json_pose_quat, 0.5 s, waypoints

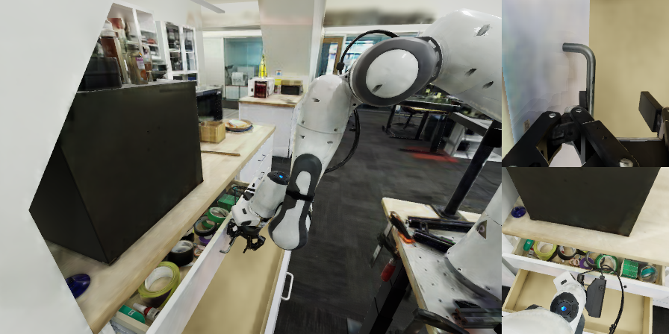R 622 -33 -131, 37 0 -93, -93 1 -37, 55. Camera 420 471 469, 27 -85 -45, -95 -32 3
{"arm": {"position": [0.622, -0.033, -0.131], "rotation": [0.134, -0.689, 0.699, -0.135], "gripper": 0.055}}

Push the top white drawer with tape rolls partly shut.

{"arm": {"position": [0.549, -0.032, -0.129], "rotation": [0.114, -0.691, 0.704, -0.113]}}
